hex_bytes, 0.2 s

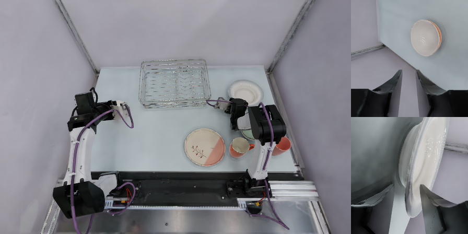R 364 927 641, 24 45 86, 23 -89 40, 41. L -326 729 496, 23 65 72, 14 71 -69, 22. Camera 955, -2 86 52, 100 2 0

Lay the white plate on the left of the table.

8047FE7FE800800800883800800800800800800BE0
